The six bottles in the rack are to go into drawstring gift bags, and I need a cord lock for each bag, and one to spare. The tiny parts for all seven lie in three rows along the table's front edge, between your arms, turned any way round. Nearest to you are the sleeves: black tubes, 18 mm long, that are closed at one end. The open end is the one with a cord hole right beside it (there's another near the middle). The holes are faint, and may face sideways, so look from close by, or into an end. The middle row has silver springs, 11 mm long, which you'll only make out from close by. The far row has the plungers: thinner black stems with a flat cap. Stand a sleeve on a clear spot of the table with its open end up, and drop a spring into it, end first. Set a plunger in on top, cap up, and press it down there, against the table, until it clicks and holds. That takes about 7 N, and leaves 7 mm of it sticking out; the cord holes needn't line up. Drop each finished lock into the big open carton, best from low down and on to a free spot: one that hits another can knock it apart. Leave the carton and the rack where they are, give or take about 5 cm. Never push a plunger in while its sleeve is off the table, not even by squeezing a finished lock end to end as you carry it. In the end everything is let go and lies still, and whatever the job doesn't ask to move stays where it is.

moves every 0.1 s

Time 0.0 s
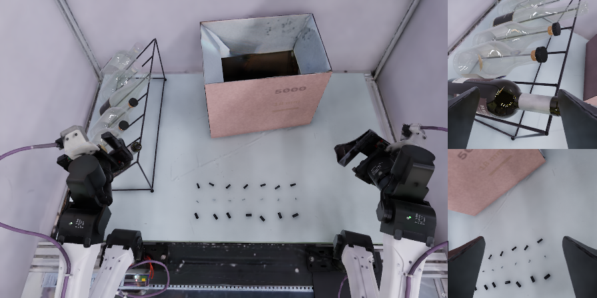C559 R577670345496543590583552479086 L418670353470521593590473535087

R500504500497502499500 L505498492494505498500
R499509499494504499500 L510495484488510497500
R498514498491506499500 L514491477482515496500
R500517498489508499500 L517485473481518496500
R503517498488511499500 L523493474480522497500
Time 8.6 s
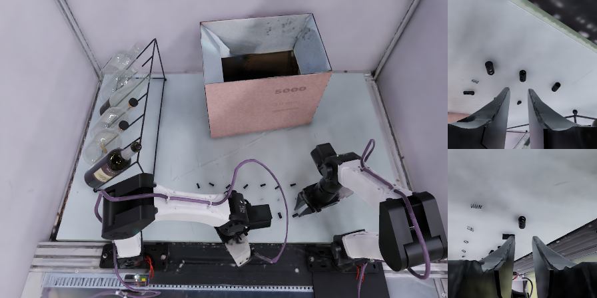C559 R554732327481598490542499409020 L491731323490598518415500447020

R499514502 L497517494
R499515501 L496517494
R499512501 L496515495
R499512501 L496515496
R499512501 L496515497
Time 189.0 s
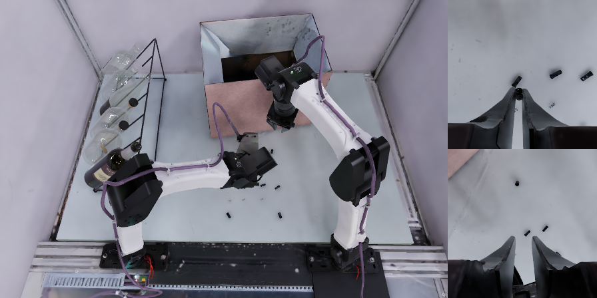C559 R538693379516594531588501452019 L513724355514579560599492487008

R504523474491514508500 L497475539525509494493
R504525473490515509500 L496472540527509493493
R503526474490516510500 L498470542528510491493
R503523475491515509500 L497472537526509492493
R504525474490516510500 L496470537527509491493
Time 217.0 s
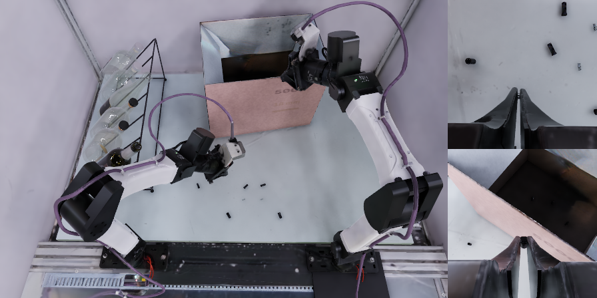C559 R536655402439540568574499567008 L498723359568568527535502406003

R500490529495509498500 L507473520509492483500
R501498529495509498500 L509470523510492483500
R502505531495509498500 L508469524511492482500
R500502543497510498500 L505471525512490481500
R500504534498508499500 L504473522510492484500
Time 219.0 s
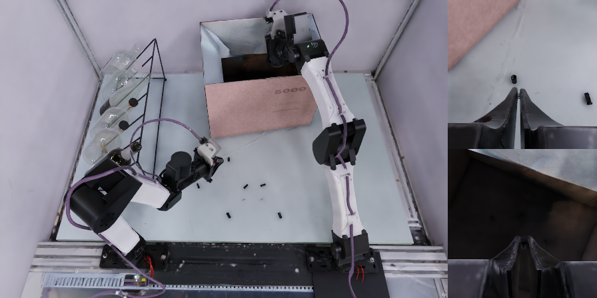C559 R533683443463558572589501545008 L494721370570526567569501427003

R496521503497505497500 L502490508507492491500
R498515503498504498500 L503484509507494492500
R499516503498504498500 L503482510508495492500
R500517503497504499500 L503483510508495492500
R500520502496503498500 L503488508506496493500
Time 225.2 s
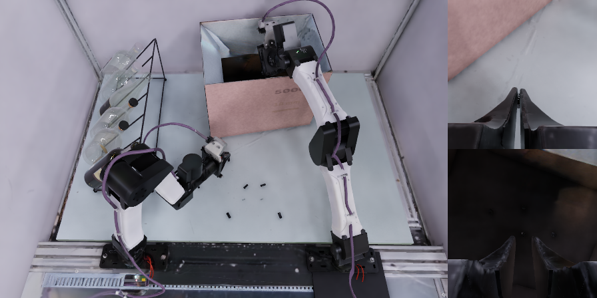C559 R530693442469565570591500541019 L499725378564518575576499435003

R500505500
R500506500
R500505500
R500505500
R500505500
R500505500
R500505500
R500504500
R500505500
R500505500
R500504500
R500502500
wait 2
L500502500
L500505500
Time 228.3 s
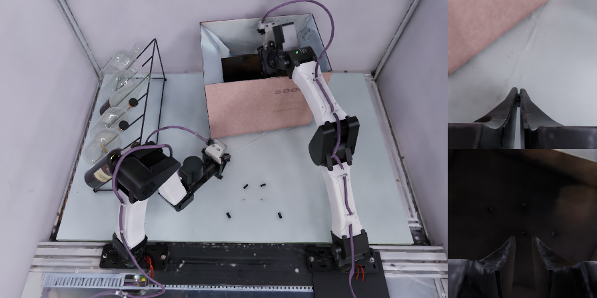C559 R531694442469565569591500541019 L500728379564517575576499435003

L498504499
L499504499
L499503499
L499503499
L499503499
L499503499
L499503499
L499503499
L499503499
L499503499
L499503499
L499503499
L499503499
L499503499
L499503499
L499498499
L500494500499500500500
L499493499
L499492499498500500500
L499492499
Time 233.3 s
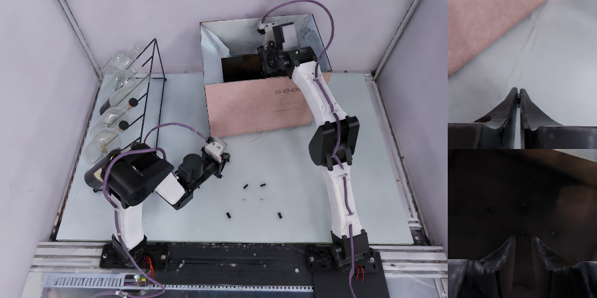C559 R531694442469565569591500541019 L499727378564519574576499435003

L499501499
hold
hold
hold
hold
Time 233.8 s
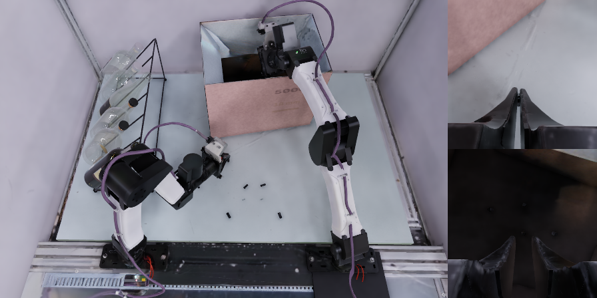C559 R531694442469565569591500541019 L499727378564521574576499435003

hold
L500502500
L500504499
L500505499500500501500
L500507499
L499508500
L499510500
L499510500
L499509500
L500507500
L500505500
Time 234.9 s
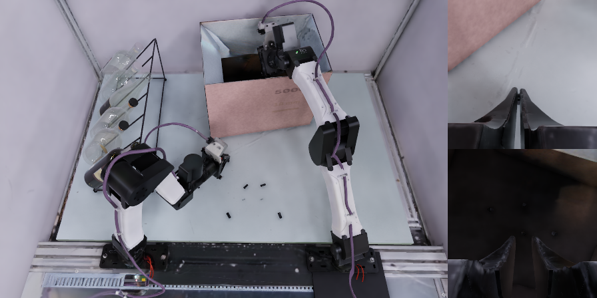C559 R531694442469565569591500541019 L499728378564522574576499435003

L500505500
L499506500
L499505500
L499503500
hold
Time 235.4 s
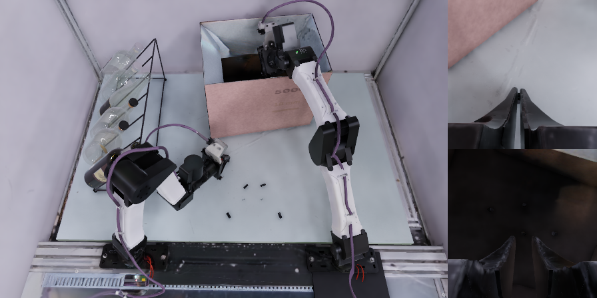C559 R531694442469565569591500541019 L499729378564521574576499435003

hold
hold
L499502499
L499503499
L499502499
L500502499
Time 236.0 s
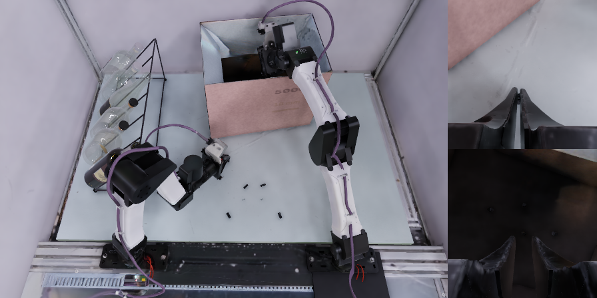C559 R531694442469565569591500541019 L499729378564521574576499435003

hold
hold
R502492503501501500500 L500501500499500501506
R504485505503501501500 L500501500499500501506
R507470506507503503500 L500501500499500501505
R511464504507504503500
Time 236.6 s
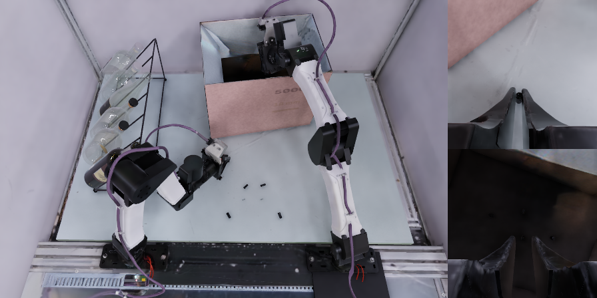C559 R530690443468563571591500541019 L499729378564522574576499435007

R512469502506504503500
R513455496508504503500 L501492501499502501500
R514451490507505503500 L501484502499503501500
R514447488507505503500 L502481502499503501500
R515439481507505502500 L504480500497508503500
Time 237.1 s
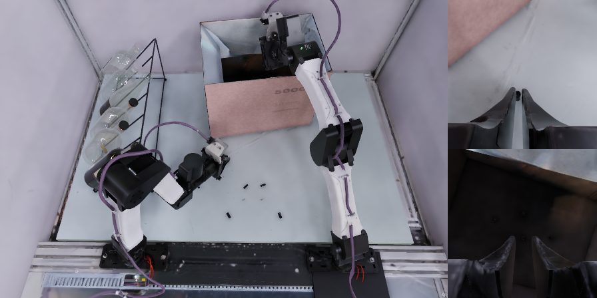C559 R531682442468559574592501538019 L499728376565525572575499434007

R515439474505504502500 L503483500495512505500
R515444471504504501500 L503486501494514506500
R515445466503504501500 L503488498493515508500
R515447462502504500500 L505493492491517510500
R514456463500503499500 L505496490491516510500
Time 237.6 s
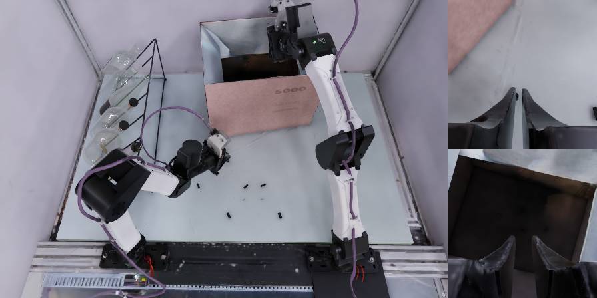C559 R534666434470556577594500535019 L500724376572536560564499424007

R511465459497503498500 L503495490491517510500
R509470455496502498500 L500496490491518511500
R507476456495502498500 L499495491492517510500
R507478449493502498500 L497493489493518510500
R508479447493502497500 L496493487494519510500
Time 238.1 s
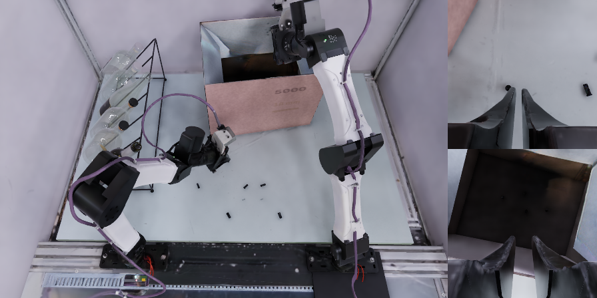C559 R536658421472560575594500535019 L499724373575551542550499413007

R508486451492502497500 L495493488495517508500
R508497450489502496500 L494492489495518509500
R508508450487502495500 L493492488495519509500
R508514455487503495500 L494490490496518508500
R507518455487503494500 L493492488496518508512
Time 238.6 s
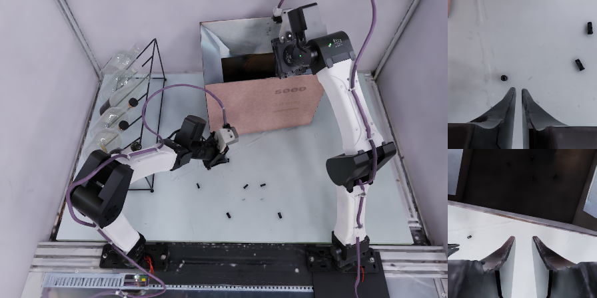C559 R536659405475571566594501534019 L497722370574562526532500405009

R507517458488503495500 L491497486495519509512
R507517461489502495500 L491499486495518509509
R507520461489502495500 L490500487495519510500
R507522461489502495500 L489503485495519511500
R506521464489502496500 L489503485494518510500
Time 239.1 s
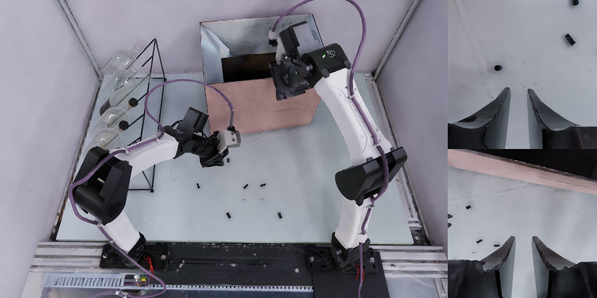C559 R536669391480582553594501534019 L495721368569572511513502401019

R505520465490503496500 L489503485495518510500
R505522464489503496500 L488502484495519510500
R506522465490503495500 L489502485496517509500
R506523465489502495500 L489502485496518510500
R506523464489502495500 L488502485497518511500
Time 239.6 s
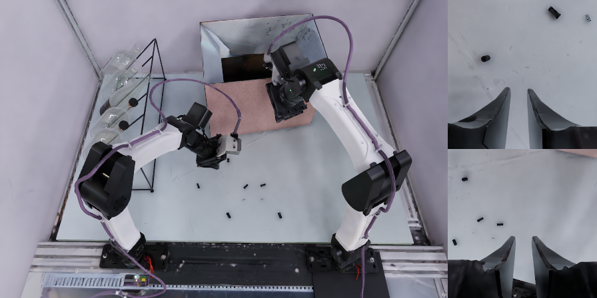C559 R536680379485590541594501533019 L491721365561579497493502400019

R507522466490502495500 L490502486497517511500
R506524465489502495500 L488503486498518512500
R506524464489503495500 L487504485499518513500
R506522467490503496500 L489504485499517512500
R505523466489503496500 L488504485500518512500
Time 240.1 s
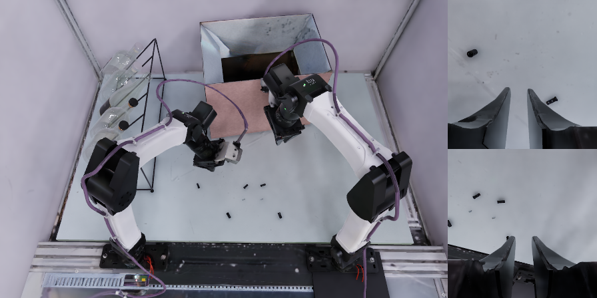C559 R537691367490596527595500532019 L488722362549587488473502404019

R505524466489502496500 L488504486501518513500
R504522469490502496500 L488504487501517512500
R503524467489502496500 L488504487501517512500
R501524466488502497500 L487504488502518512500
R501522468489502498500 L488504489502516512500
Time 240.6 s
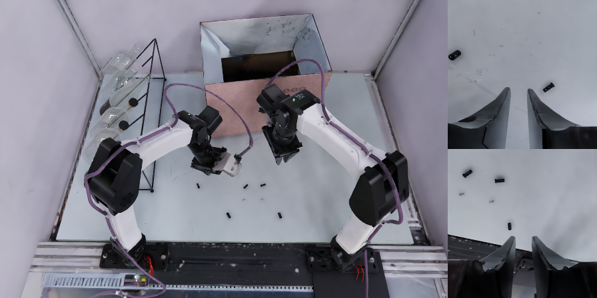C559 R537702356496599514595499531019 L485724359535593485454503411019

R501524466488502498500 L489504489503517512500
R501525465488502498500 L488505489503517512500
R501522466489502498500 L488505490503516511500
R502523464488502497500 L486506489504516511500
R502524464487502497500 L485507487504517512500
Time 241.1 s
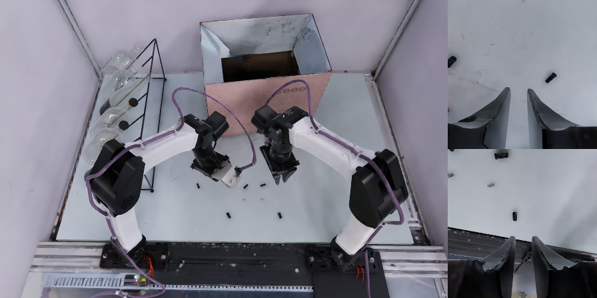C559 R537713345500600501595499530019 L483725358522597488438505422019

R503522465487502497500 L485508486504516511500
R503522466487502497500 L485506487507518511500
R502522466487502497500 L485505488509520510500
R501523471488502497500 L485504489512522510500
R500523475489501498500 L487504491514523509500
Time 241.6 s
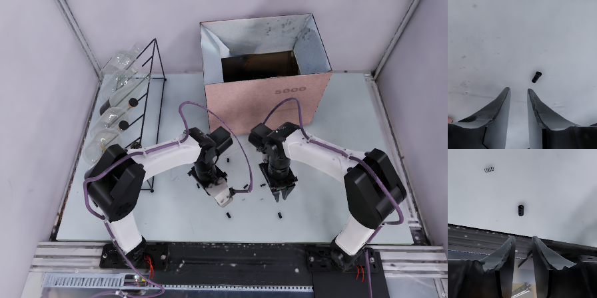C559 R537722335502599490596501529019 L479729353508600494421503439019

R501522482491501498500 L487505493514522509500
R503522485492501497500 L488506495512519508500
R504520486493501496500 L490505497510515507500
R504513488493501497500 L492502499507510505500
R505511488494501497500 L493501499505508504500
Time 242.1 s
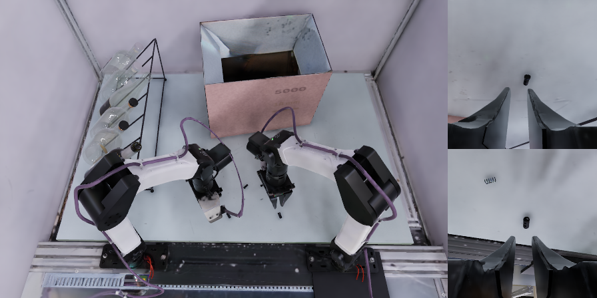C559 R536729333502599488596502529019 L476732351500600506410503456019

R506509489494501496500 L494500498503506503500
R508511488493501496500 L493501496503506504500
R508510488493501495500 L494502495502506504500
R509511486493500495500 L493502494502505504500
R510510486492500495500 L492502494502505504500
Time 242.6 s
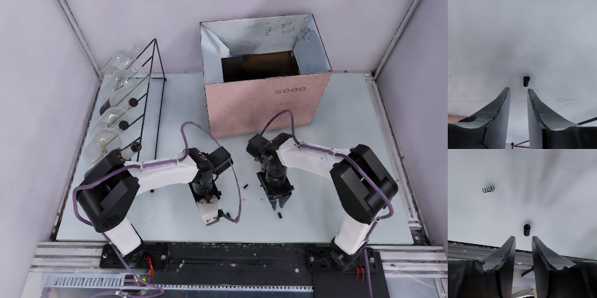C559 R536732332502599487596502528019 L476733351499600509408502462019

R509507487493500495500 L492501495501503503500
R509505488493500495500 L494499496500503502500
R508502488494500496500 L495498497
R508501488494500496500 L495498497
R509501488493500496500 L495498496
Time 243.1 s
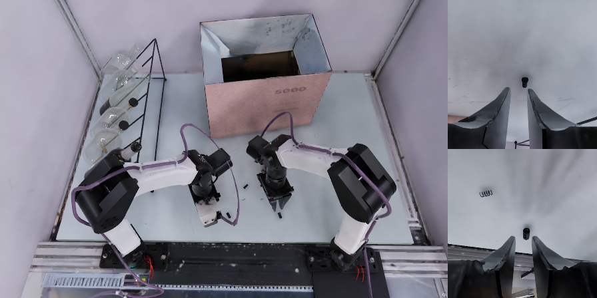C559 R536734332502599486596502528019 L475733351498599510406502465019

R508501488493500496500 L494499496
R508501488494500496500 L494500496
R508500490495500496500 L495501496
R506499493496500497500 L496501497
R503499496 L497501498
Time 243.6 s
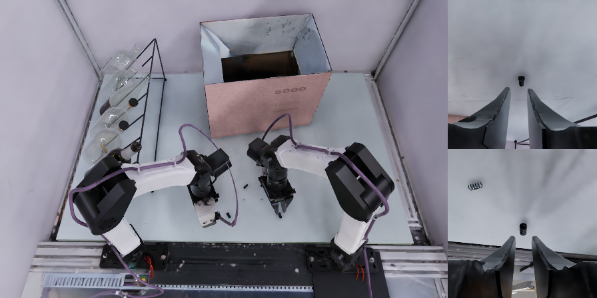C559 R538734329506598481596500528019 L474733350498599510406501465019

L498501499
hold
R498499502
R498499502
R498499502
R498499502
R498499502
R498499502
R498499502
R498499502
R498499502
R498499502
R499499502
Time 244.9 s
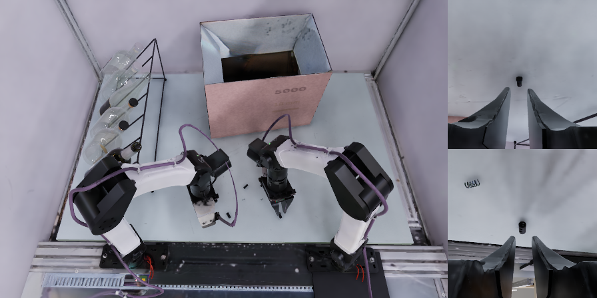C559 R539734329506598480596499528019 L474733350497599510406501465019

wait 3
R500503501 L500504500
R499506500 L500507500501499501500
R499509500 L500510501
R499511500 L501511502
R500513499 L503511502
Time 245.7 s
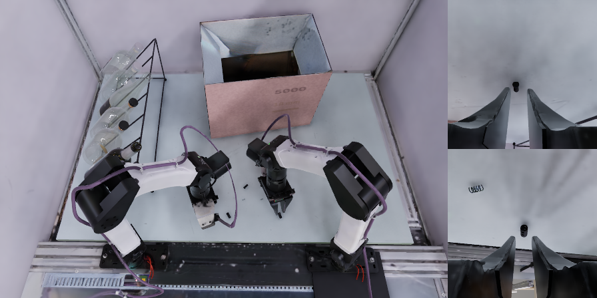C559 R538735330506598481596500528019 L473735349495599509406499465019

R501514498 L503510502
R502513497 L503509502
R504511496 L503506502
R504509495 L504504502
R504507495 L503503502
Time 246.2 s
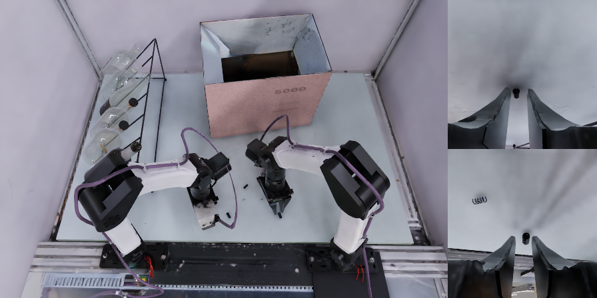C559 R537737330505598482596500528019 L473737350495599510406499465019

R505507494 L503502501
R505507494 L502503501
R504506495 L502502500
R502503498
hold
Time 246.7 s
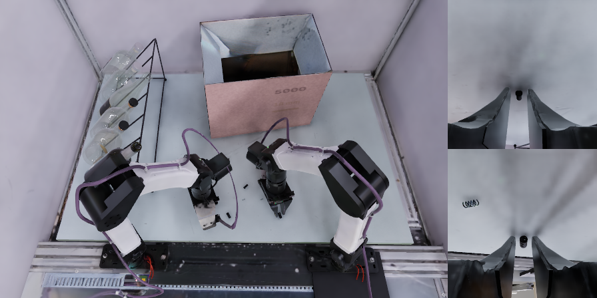C559 R538738329506598480596500528019 L474738350496599510406500465019

hold
hold
hold
R501500499500500500480 L499500500500500500486
R500500499500500500480 L499500500499500500486
